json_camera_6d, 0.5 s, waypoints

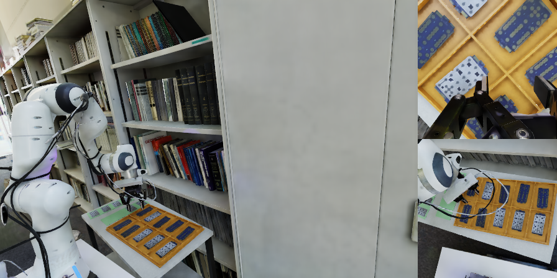R -381 368 1169, 17 98 4, -98 17 -11, 60. Camera 643, -12 -96 -25
{"arm": {"position": [-0.381, 0.368, 1.169], "rotation": [0.117, 0.024, -0.993, -0.979, 0.171, -0.112], "gripper": 0.060}}

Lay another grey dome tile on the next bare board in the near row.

{"arm": {"position": [-0.460, 0.373, 1.300], "rotation": [0.597, -0.087, -0.797, -0.763, 0.245, -0.598], "gripper": 0.059}}
